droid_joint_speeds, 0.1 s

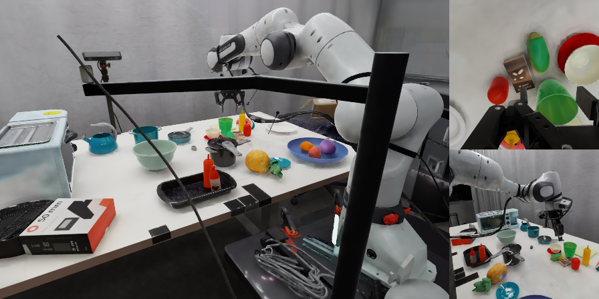R joints -1 54 -7 -55 2 117 28, 812 -80 147, 11 -8 -99, 54 84 -1, 62. Camera -338 570 485, 82 -44 -38, -48 -88 0

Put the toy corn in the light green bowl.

[-0.02, -0.02, 0.03, -0.06, 0.03, -0.03, -0.06, 0.30]
